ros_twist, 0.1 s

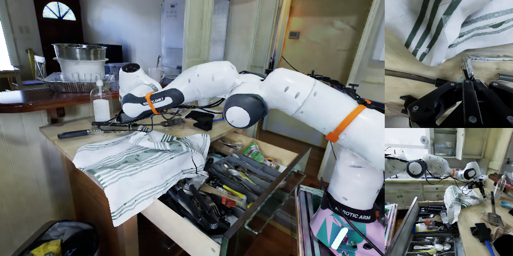R 885 -160 39, 34 -35 -87, 63 78 -7, 1. Camera 242 649 442, 34 -87 -37, -92 -38 6

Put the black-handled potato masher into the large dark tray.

twist: {linear: {x: -0.008, y: 0.006, z: 0.071}, angular: {x: -0.01, y: 0.02, z: 0.02}}
gripper: {position: 0.000}
